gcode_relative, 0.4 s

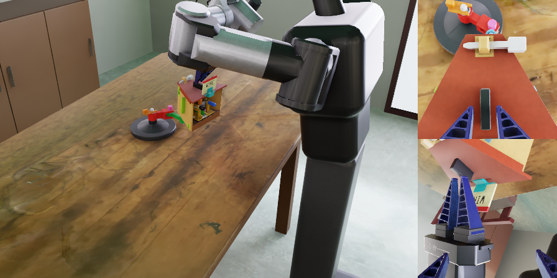R 370 -102 322, -20 71 -68, -68 -59 -42, 76. L 396 6 234, 56 -10 -82, -19 -98 -1, 22. Camera -241 1130 788, 40 -76 -51, -88 -47 0

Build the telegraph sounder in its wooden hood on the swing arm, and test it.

T1 G91 G1 X0.0 Y0.0 Z0.0 A0.0 B0.0 C0.0 S75.2
T2 G91 G1 X5.8 Y-1.1 Z-9.1 A0.0 B0.0 C0.0 S22.7
